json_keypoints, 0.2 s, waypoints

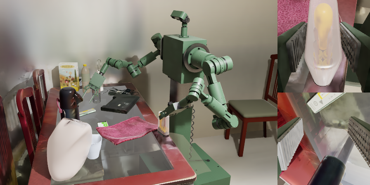R 666 -236 130, 60 24 -77, -79 34 -51, 57. L 283 310 170, 10 -76 -64, -99 -14 1, 38. Camera 943 1678 878, -32 -88 -34, -94 34 0
{"right": {"points": [594.4, -265.1, 221.9, 696.2, -249.3, 149.4, 635.6, -223.4, 110.4]}, "left": {"points": [271.4, 401.7, 246.7, 254.9, 306.5, 169.9, 311.9, 314.3, 169.5]}}

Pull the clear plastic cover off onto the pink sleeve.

{"right": {"points": [590.4, -262.3, 230.8, 693.0, -242.4, 160.0, 630.2, -223.1, 117.7]}, "left": {"points": [272.3, 402.1, 256.7, 261.1, 307.7, 179.8, 307.9, 314.2, 179.6]}}
